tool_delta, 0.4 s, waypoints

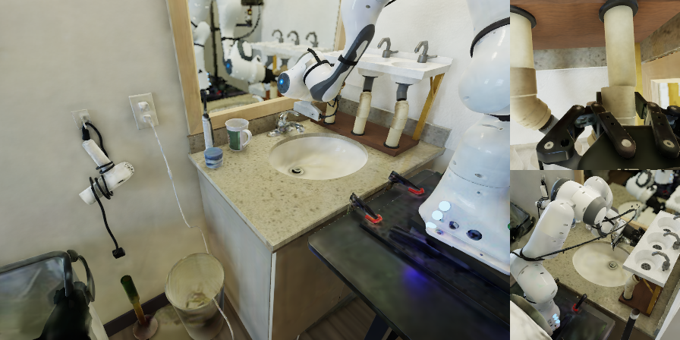R 344 330 1093, 73 31 61, -62 -7 78, 49. Camera 489, -1 55 84, 100 1 0

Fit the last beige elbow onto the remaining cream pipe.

R509508518502506499460
